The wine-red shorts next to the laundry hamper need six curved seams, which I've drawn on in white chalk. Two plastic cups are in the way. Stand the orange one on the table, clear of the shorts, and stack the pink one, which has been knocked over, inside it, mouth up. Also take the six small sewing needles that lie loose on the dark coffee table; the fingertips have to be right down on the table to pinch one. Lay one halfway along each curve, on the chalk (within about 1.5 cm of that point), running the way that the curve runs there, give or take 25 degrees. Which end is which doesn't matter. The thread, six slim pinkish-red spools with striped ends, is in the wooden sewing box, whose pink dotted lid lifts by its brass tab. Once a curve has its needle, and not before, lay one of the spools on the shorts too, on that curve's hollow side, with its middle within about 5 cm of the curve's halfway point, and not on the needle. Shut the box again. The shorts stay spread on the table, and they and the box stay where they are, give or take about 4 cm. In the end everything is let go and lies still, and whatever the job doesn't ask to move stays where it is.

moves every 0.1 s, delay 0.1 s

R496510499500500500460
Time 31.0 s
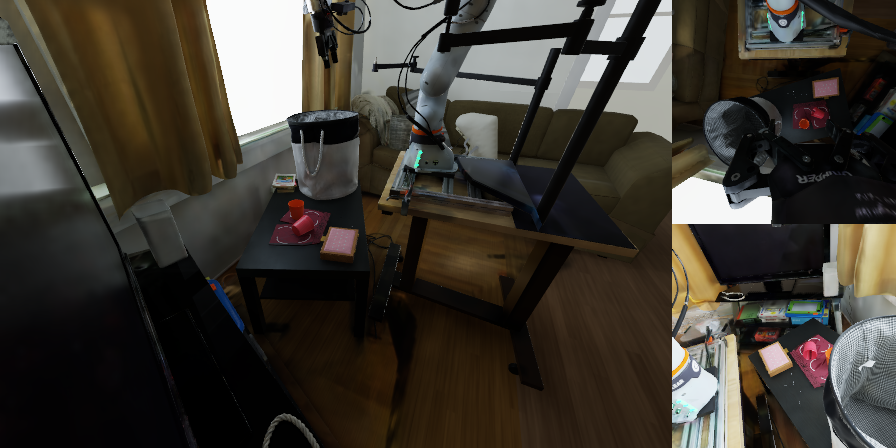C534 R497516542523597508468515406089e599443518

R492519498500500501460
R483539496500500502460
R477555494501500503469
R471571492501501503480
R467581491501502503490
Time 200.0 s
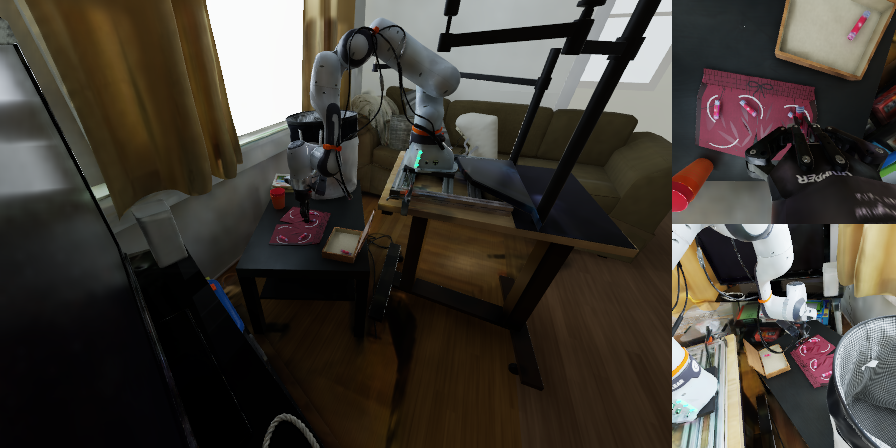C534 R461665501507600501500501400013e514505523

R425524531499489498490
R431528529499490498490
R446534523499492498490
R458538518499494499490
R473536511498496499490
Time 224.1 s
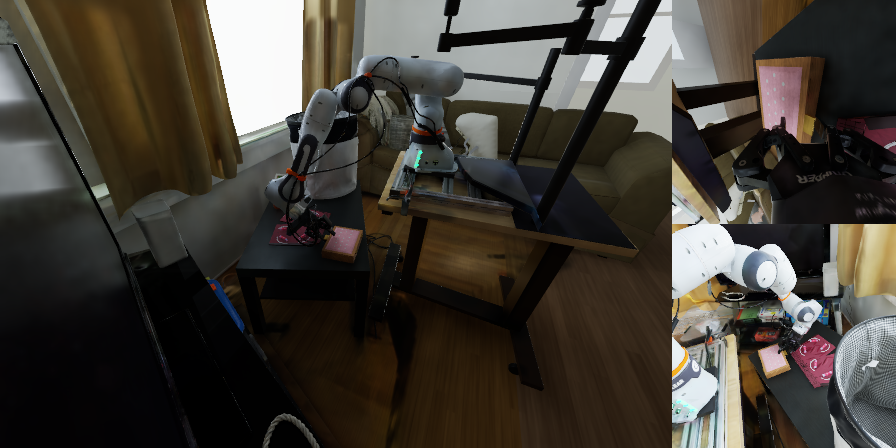C534 R494679486573568487435573519056e514536511

R499498500
hold
hold
hold
R499502500
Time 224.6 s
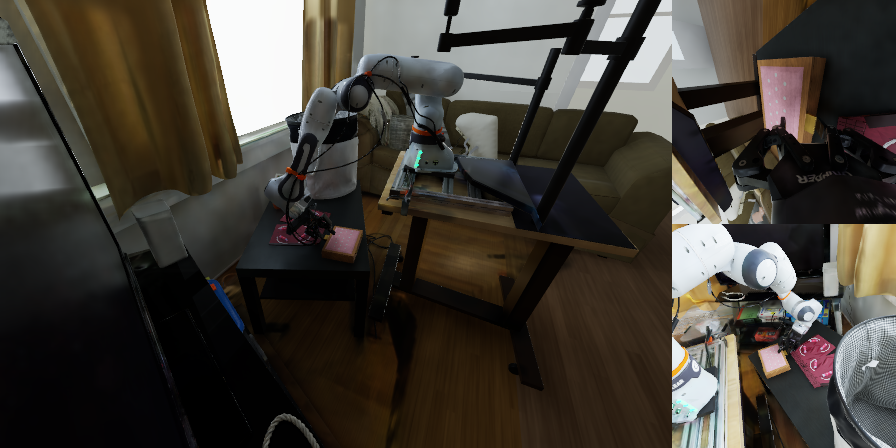C534 R494678486573568488435573520056e514535511

R499503500
R491500502
R484497504
R475486507
R468476509
R468456511498498502500
R468440511496495504500
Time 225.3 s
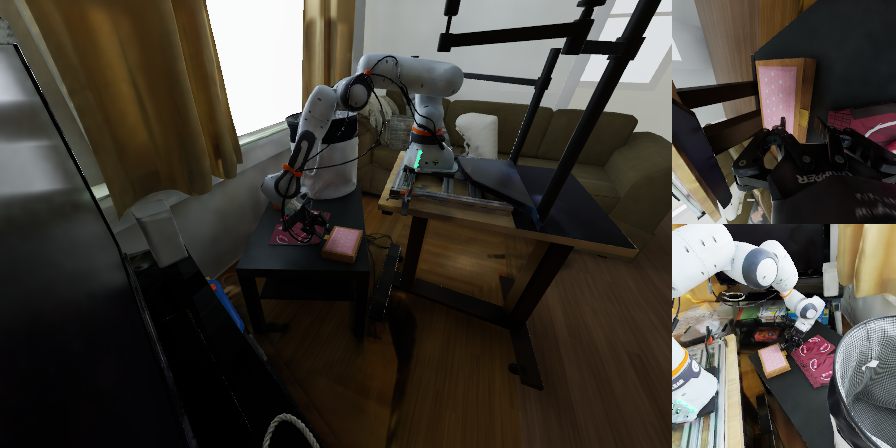C534 R486673488570570487433571520056e513531513

R465438517490487511500
R465440523485478518500
R462453529481470525500
R463464532480464529500
R464471532482460530500
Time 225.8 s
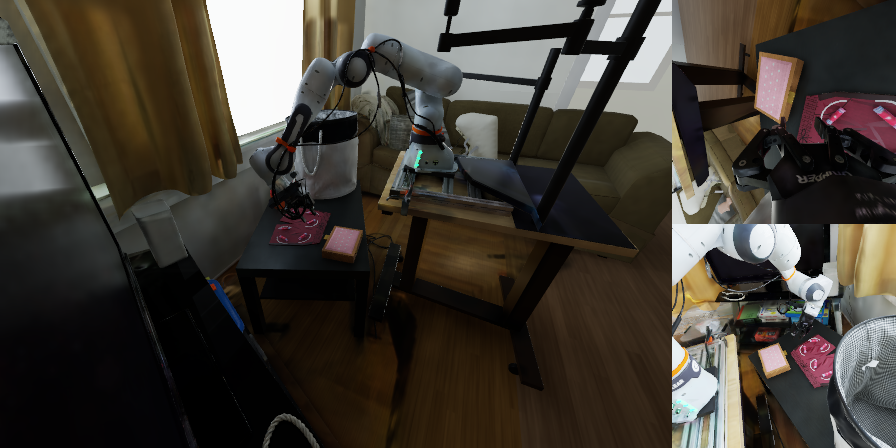C534 R467655497553584491415553492056e513512516

R465474531484457531500
R465476529487457530500
R466476527490457528500
R470479523494462524500
R473481520496466520500
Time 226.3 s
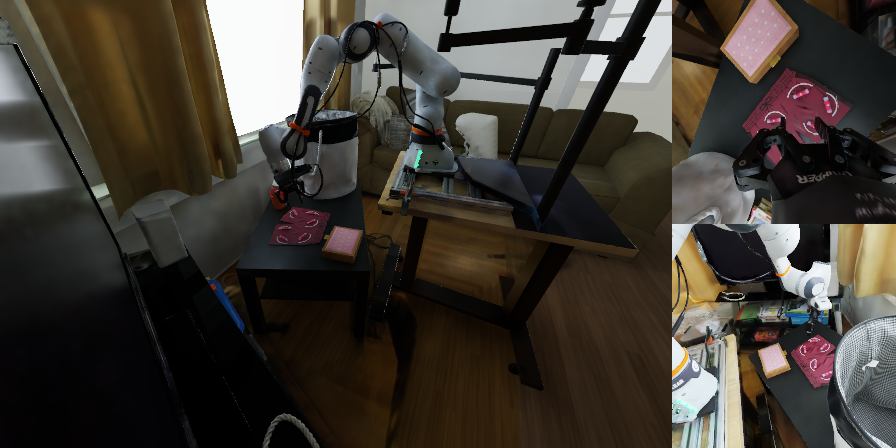C534 R451648509519598498419514443056e517496522

R479485515498473516500
R482488512499477512500
R487492508500483509500
R489494507500487507500
R491495505500490505500
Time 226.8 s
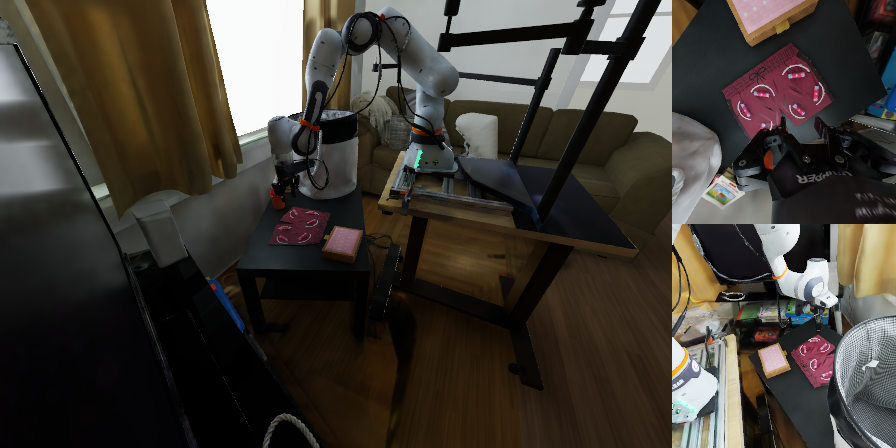C534 R445644513503600499436501423056e519491525

R492496506501492503500
R493497506501495502500
R494498505501496501500
R495499505501497501500
R496499505
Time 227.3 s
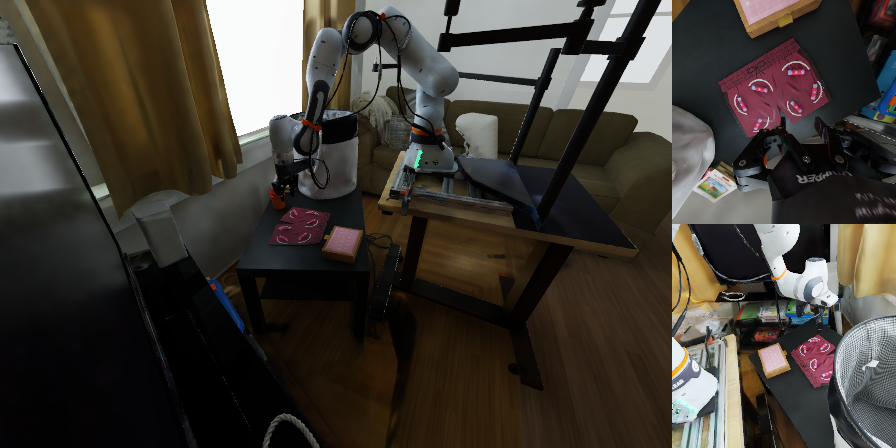C534 R444643513500600500439500421056e519490526

R496499505
R496499505
R496499505
R496499503
R497500501
R498500499
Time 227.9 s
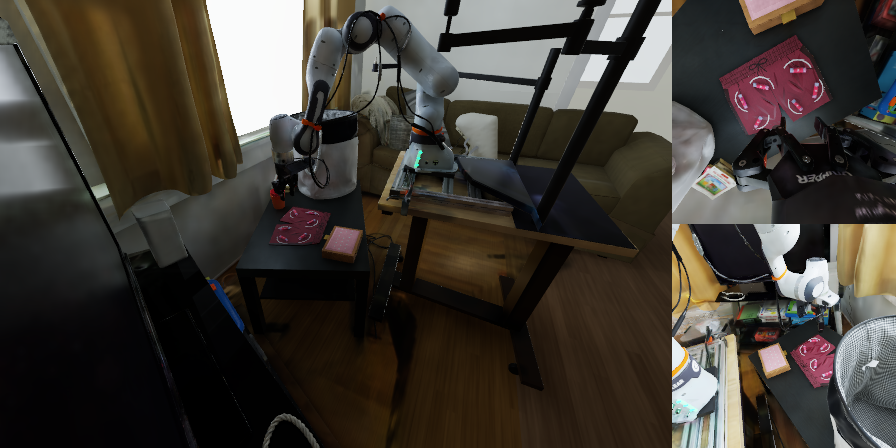C534 R444643514500600500441500419056e519490526

R498501499
R498501499
R498501499
R498501499
R498501499
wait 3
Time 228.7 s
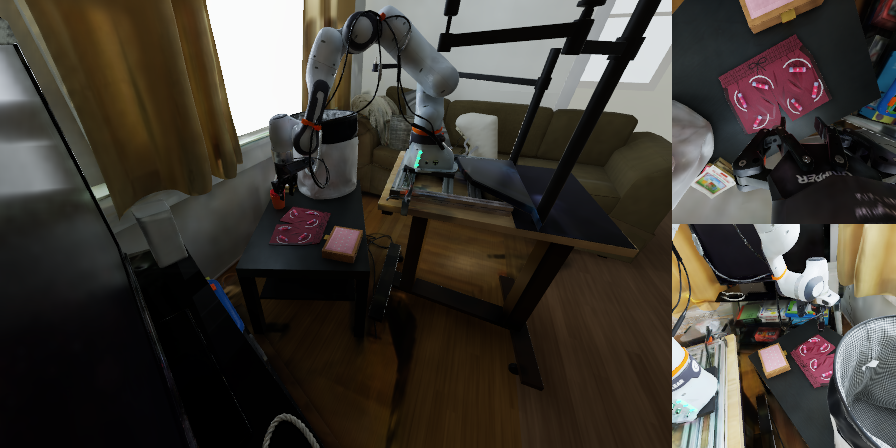C534 R443643514500600500441500419056e519490526

hold
hold
hold
hold
hold
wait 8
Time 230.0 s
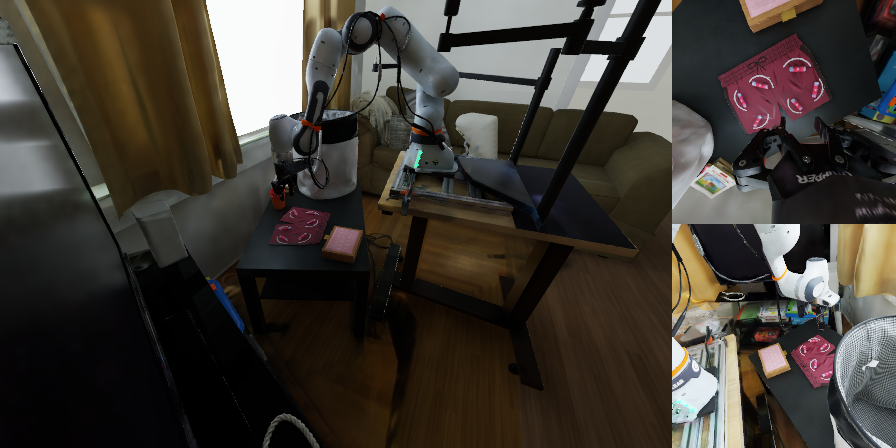C534 R443643514500600500441500419056e519490526

hold
hold
hold
hold
hold
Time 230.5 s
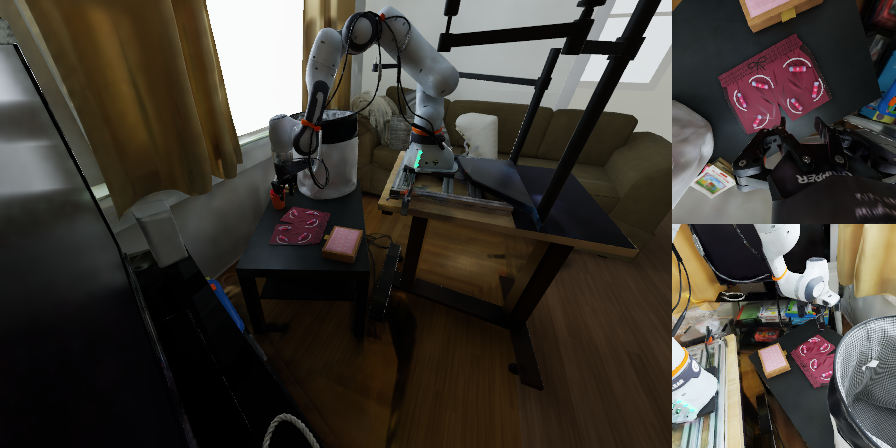C534 R443643514500600500441500419056e519490526

done
